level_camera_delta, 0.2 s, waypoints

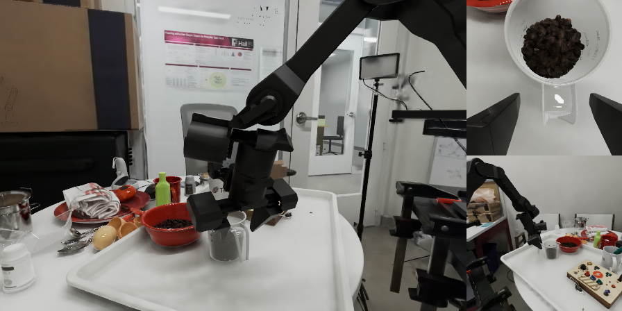R 11 215 419, -14 91 38, 90 -4 44, 59. Camera 301, 0 18 98, 100 -1 0

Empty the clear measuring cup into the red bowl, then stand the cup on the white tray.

R500508500499499500501
